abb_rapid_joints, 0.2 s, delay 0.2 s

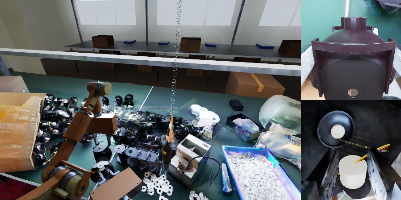R joints 152 -100 -137 -85 -24 38 -126, 582 197 183, 72 69 -9, -68 72 13, 21. L joints -2 101 -99 -57 -1 132 -16, 737 247 172, -20 -4 -98, -14 -99 7, 58. Base. Camera 248 -1 713, 86 2 -52, 2 -100 -1
T_ROB_R: MoveAbsJ [152.2,-100.1,-136.8,-84.5,-24.4,38.1,-125.7], vmax, fine, tool0;
T_ROB_R: g_MoveTo 20.6;
T_ROB_L: MoveAbsJ [-2.3,101.2,-98.6,-56.5,-0.9,132.3,-15.8], vmax, fine, tool0;
T_ROB_L: g_MoveTo 58.4;
Set_base [0.0,0.0,0.0];

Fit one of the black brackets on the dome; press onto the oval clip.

T_ROB_R: MoveAbsJ [151.2,-100.8,-134.9,-83.5,-24.7,36.7,-127.5], vmax, fine, tool0;
T_ROB_R: g_MoveTo 0.0;
T_ROB_L: MoveAbsJ [-1.6,104.0,-101.0,-61.2,0.3,137.3,-38.6], vmax, fine, tool0;
T_ROB_L: g_MoveTo 47.0;
